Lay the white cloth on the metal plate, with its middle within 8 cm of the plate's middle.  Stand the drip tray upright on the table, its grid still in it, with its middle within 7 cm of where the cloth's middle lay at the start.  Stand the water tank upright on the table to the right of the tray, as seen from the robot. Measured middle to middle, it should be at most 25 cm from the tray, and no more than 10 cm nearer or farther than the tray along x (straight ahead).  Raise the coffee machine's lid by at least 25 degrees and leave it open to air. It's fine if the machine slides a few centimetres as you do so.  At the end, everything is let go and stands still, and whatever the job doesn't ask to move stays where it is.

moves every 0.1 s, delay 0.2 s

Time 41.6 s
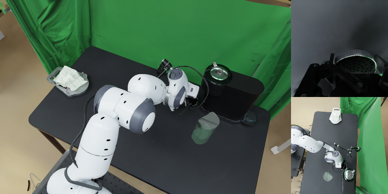C558 R557792425531594512466500594081e477666344

R503502503
R503502503
R503502503
R503502503
R503502503
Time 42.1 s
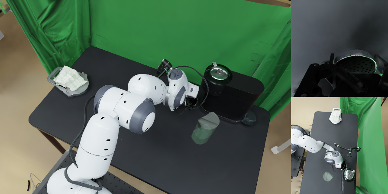C558 R557793425531594512465500594081e477666344

R503501503
R502501502
hold
hold
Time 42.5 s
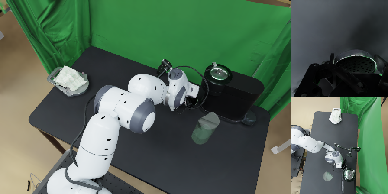C558 R557793426531594512465500594081e477667345

hold
hold
R496499495500502500490
R492499491500504500490
R479499478500508500490
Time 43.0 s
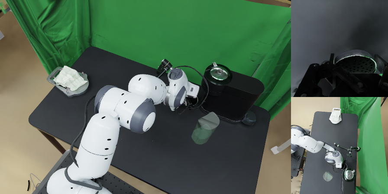C558 R558793426531594512466500594081e477667345

R466499466500512500490
R449497450500517500490
R436494437500521501490
R430491430500523501490
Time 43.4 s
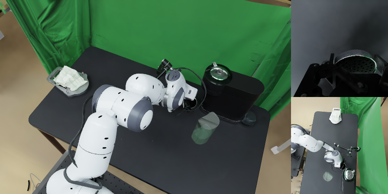C558 R555795422533594509474500597081e473666346

R428490426501524502490
R437496435501521502490
R447503444501518502490
R463510460502511502490
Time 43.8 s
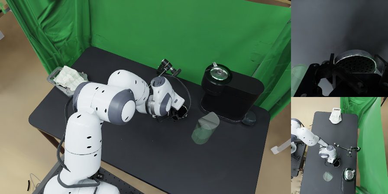C558 R539796406535594500496501600081e460658345

R476515473502506502490
R487514483502503501490
R493512489
R495508494
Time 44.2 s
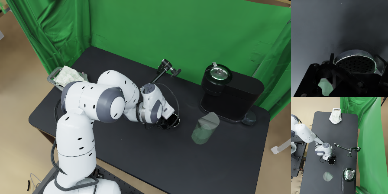C558 R528799396534594497507501600081e453655345

R496504496
R495504496
R495504496
R495504496
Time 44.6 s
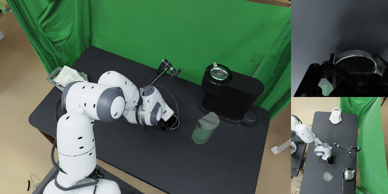C558 R528801395535594497507500600081e453655345

R495504496
R495504496501501501514
R495504496
R495504496
R495503496
R496501499
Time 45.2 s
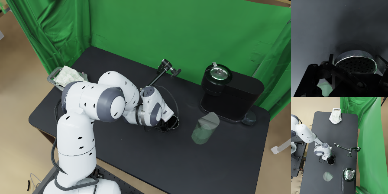C558 R528802394534594497508500600085e453655345

R498498501
R499497501
R500497501
R500497501
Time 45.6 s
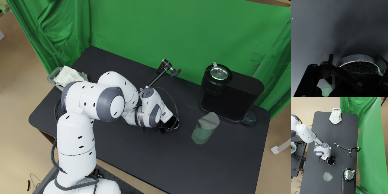C558 R527803393534594497509500600085e452656346

R500497501
R500497501
R500497501
R500498500
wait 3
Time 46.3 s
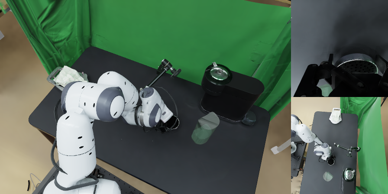C558 R527802394534594498508499600085e452656345

hold
hold
hold
hold
hold
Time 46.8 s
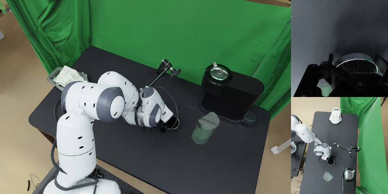C558 R527802394534594498508499600085e453655345

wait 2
R493495500
R486490501
R479475501499501499500
R474462501498502498500
R483439499497505494500
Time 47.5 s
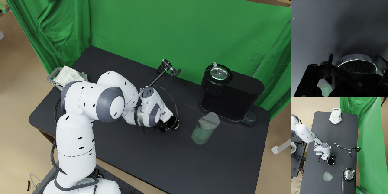C558 R525800394533594498507499600085e450653343

R492422497498508491500
R511413493498509489500
R525411490498510488500
R543417493498510488500
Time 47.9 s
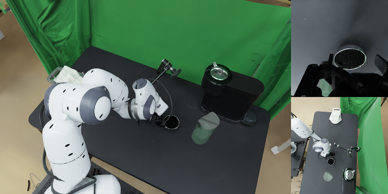C558 R522782395539592494511501599085e443645336

R555421499498511487500
R562429520497511485500
R565434539497511482500
R562445562496511480500
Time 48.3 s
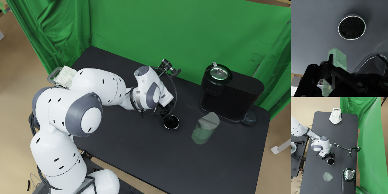C558 R532763392544589489518503598085e440639328

R560457577495511478500
R554474590494511479500
R549487598494511479500
R551501594494510480500
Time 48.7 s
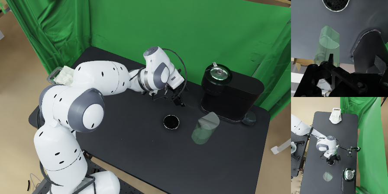C558 R548746405553583483527502596085e442644334

R555509588495510480500
R550514568496508483500
R542515553497505486500
R525511539498503490500
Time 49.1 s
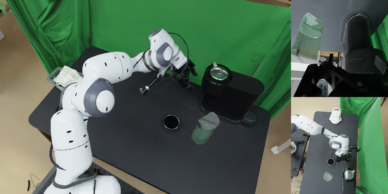C558 R562743425561575474536503593085e448663351

R511506530500501492500
R501502524501501494500
R495501521501500495500
R494501518501501495500
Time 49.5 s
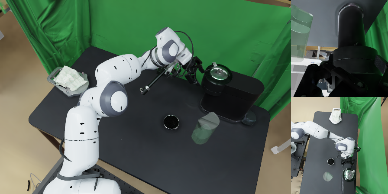C558 R571746432565570470539503592085e456678358

R494503516501500495500
R495504514501500496500
R497503511500500497500
R499500506
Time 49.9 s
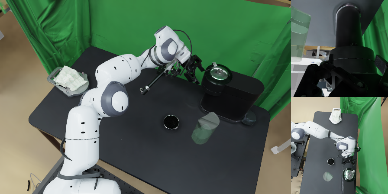C558 R570746435566569470540501592085e457680359

R500497503
R502495500
R503495498
R503496497
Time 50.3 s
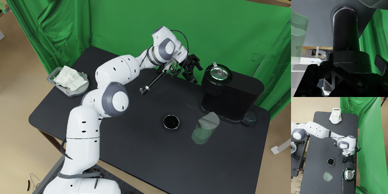C558 R569747438567568470540501592085e457683360

R502497497
R500498498
R499499499
R498499499
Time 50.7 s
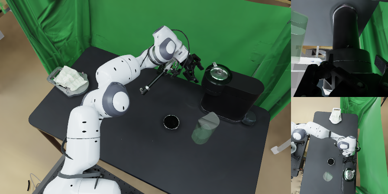C558 R571747437567568470540500591085e457683360

R498499499
R498499499
R498499499
R498499499
R498499499
hold
R499500498
R499500498
R500501498
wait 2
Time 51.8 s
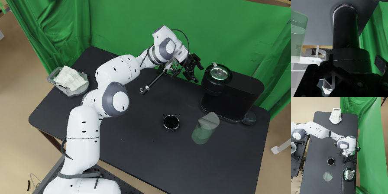C558 R570746437568567470540500592085e457682360

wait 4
R505501497
R510502494
R515503492
R519502492
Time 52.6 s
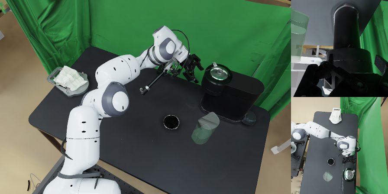C558 R570747436567567469540501591085e457682359

R521501494
R521501497
R521500498502498499500
R521500498502498499500
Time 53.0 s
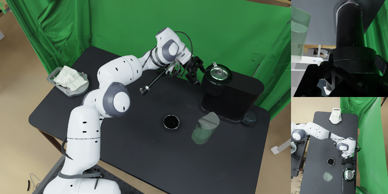C558 R574747433566568468541502591085e458682359

R524497496
R527494494
R528486492
R529478491
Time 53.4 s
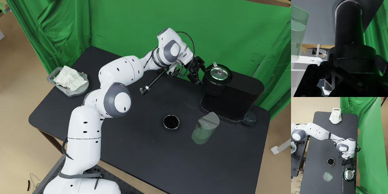C558 R575747433567568469540502592085e459681359

R530468490
R531459489502501498500
R531453488502502497500
R531448487501502497500
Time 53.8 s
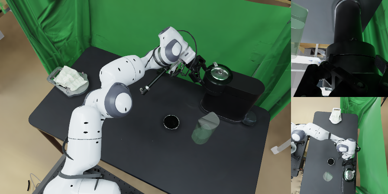C558 R577744433567569471538502592085e460680358

R530450488500502497500
R528454488500502497500
R526466489499502497500
R524476490499501496500
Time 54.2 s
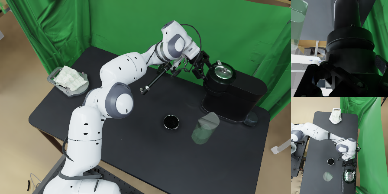C558 R579733432566570472539501592085e461676356

R514486495499501496500
R505492499499501496500
R495505503499501496500
R485519508499501496500
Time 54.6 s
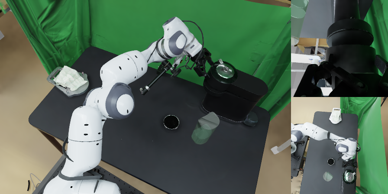C558 R580730432566570472539501592085e462675356

R484533508500502497500
R487542508501502497500
R497540505501502497500
R506534504502501496500
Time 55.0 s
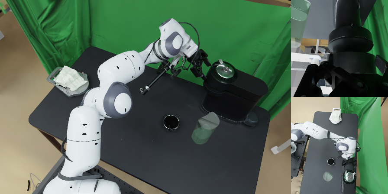C558 R574736433566569470539503592085e459676357

R510522504503501496500
R510512505503501496500
R509506506504501497500
R509503507504500497500
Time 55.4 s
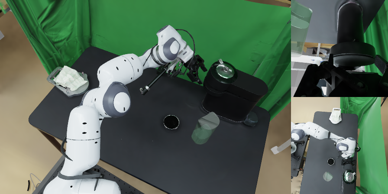C558 R574744432566568468539505592085e458679358

R509503507504500497500
R509503507504500497500
R508503505503500497500
R506503504
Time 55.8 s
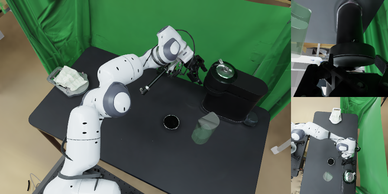C558 R574744433566568470540502592085e459679358

R503503503
R501502503
R500500502
R500498502
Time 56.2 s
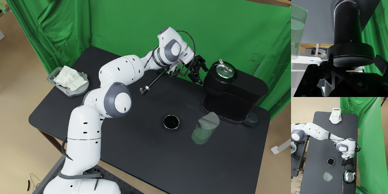C558 R576745433568567471540500592085e459680358

R500498502
R500498501
hold
hold
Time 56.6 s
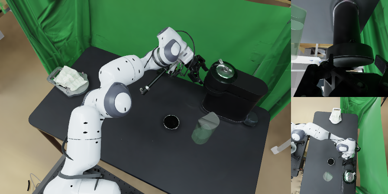C558 R576745434568567471539500592085e459680358

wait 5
R503500497
R507500495
R512500493
R516500492
R516500493
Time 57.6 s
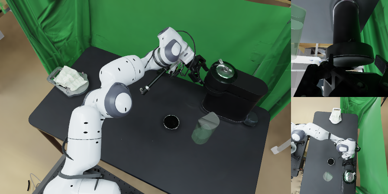C558 R577745433568567471540500592085e460680358

R516501495
R511501498
R506501501
R503496503
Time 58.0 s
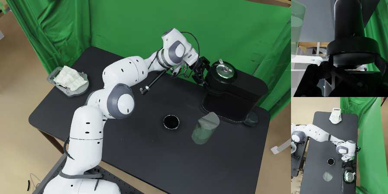C558 R582744430568567469542500591085e462681358

R502491504
R504479502
R507469500
R509458496
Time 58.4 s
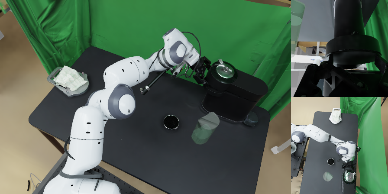C558 R582744430568567470541499591085e463681358

R512449493
R515440492
R517436491
R520436490
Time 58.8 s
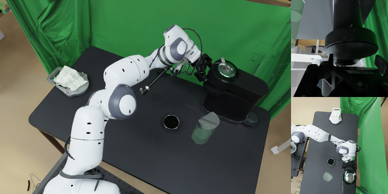C558 R584737431568567470541500591085e464679357

R521439489
R519448490
R517457491
R512469493
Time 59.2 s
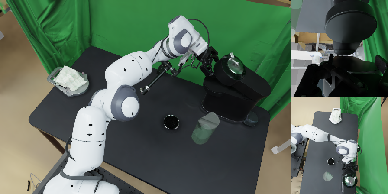C558 R587724429568567470541499591085e467677355

R507478495
R505484496
R503486497
R503487497
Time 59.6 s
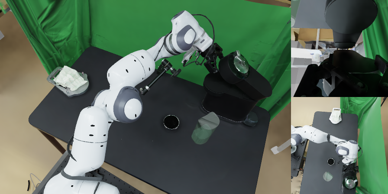C558 R590718428568567470541500591085e470676354

R503487497
R503488497
R502490497
R500493498
R499498499
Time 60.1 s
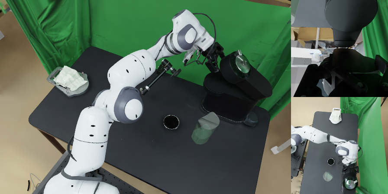C558 R591715427568567471540500592085e470676353

R498501500
R498504500
R498504500
R498504500
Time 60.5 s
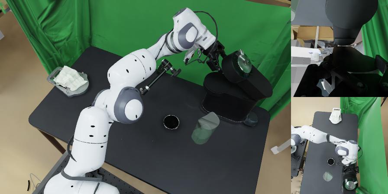C558 R591714427568567471539500592085e470675353

R498504500
R498504500
R498504500
R498504500
R498504500
R490505503
R482506507
R460506509
R442505510
R441503506
R447501501501503500500
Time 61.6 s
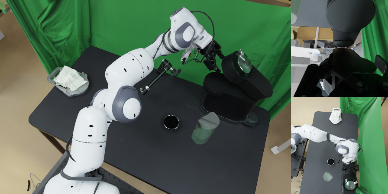C558 R586715430568567471538501593085e467674353

R467502494502503500500
R485502491502503500500
R497502490502503499500
R501502493502503498500
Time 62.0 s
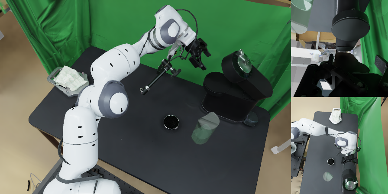C558 R571715433568568471537503593085e457669354

R501501496502502498500
R500501499503502498500
R499501501503501498500
R499500503
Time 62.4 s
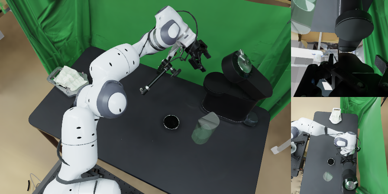C558 R572715430567568469540503592085e456667353

R499500503
R500501502
hold
hold
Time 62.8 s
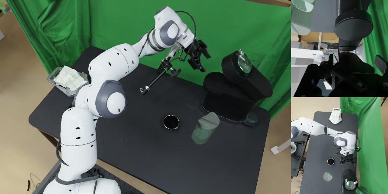C558 R571715430568567470540500592085e455666353

hold
hold
hold
hold
